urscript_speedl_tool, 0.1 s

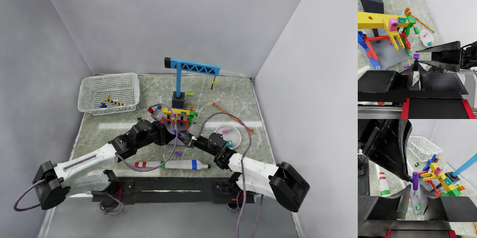R 24 776 365, -87 8 48, 45 -21 86, 28. L -18 758 350, 73 42 54, 68 -54 -49, 14. Camera 952, 2 86 50, 100 -2 0

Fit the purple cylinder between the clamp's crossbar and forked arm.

speedl(in_tool([0.000, 0.000, 0.000, 0.00, 0.00, 0.00]), a=5) # right
rq_move(171) # right
speedl(in_tool([0.029, -0.044, -0.036, 0.15, 0.15, 0.23]), a=5) # left
rq_move(255) # left
